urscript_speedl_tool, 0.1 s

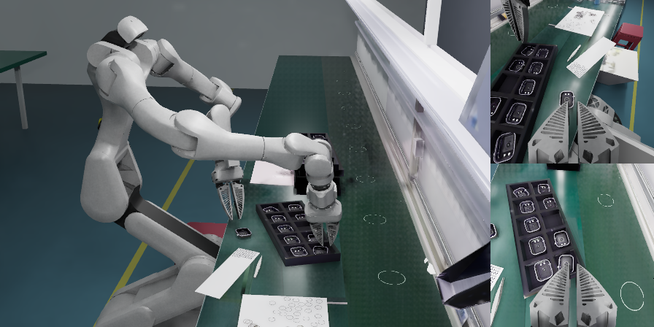R 241 808 1546, 15 91 37, 98 -10 -16, 14. L -33 808 1723, 17 86 -47, -94 0 -34, 19. Camera 870, 0 34 94, 100 0 0

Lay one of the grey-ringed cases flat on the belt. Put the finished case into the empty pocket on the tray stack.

speedl(in_tool([0.006, 0.000, 0.099, 0.00, 0.00, 0.00]), a=5) # right
rq_move(225) # right
speedl(in_tool([0.011, 0.000, 0.130, 0.01, 0.01, 0.07]), a=5) # left
rq_move(215) # left
